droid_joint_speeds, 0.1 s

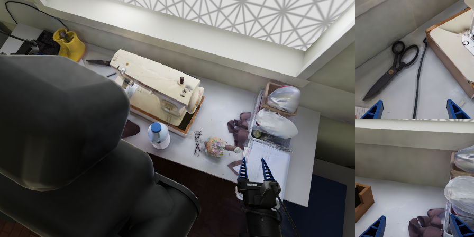R joints 23 -13 -58 -110 73 -80 14, 252 -398 258, 88 40 -26, 41 -91 -1, 57. L joints 32 28 53 -124 -85 -76 -34, 245 407 261, 73 -33 -60, -46 -88 -8, 56. Camera 71 -205 962, 27 14 -95, 47 -88 0

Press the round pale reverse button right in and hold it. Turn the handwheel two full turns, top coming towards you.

[0.04, -0.21, 0.24, -0.13, -0.01, 0.02, 0.14, 0.86, 0.02, 0.23, -0.31, -0.25, 0.03, -0.07, 0.50, 0.87]
